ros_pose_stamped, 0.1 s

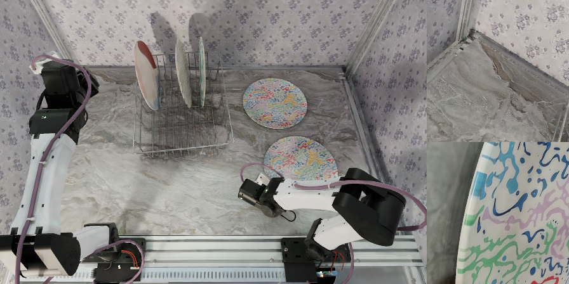R 178 -240 21, 51 -45 -73, 59 -44 68, 29. L 363 367 345, 84 34 -43, 48 -83 28, 52. Camera -171 3 931, 51 0 -86, 0 -100 0
right_pose: {position: {x: 0.1775, y: -0.2401, z: 0.0211}, orientation: {x: 0.836, y: 0.410, z: 0.141, w: 0.336}}
right_gripper: {position: 0.0291}
left_pose: {position: {x: 0.3627, y: 0.3665, z: 0.3450}, orientation: {x: -0.796, y: -0.287, z: -0.532, w: 0.019}}
left_gripper: {position: 0.0524}

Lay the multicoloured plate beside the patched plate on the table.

right_pose: {position: {x: 0.1836, y: -0.2320, z: 0.0137}, orientation: {x: 0.840, y: 0.413, z: 0.155, w: 0.316}}
right_gripper: {position: 0.0000}
left_pose: {position: {x: 0.3627, y: 0.3663, z: 0.3448}, orientation: {x: -0.796, y: -0.287, z: -0.532, w: 0.019}}
left_gripper: {position: 0.0523}
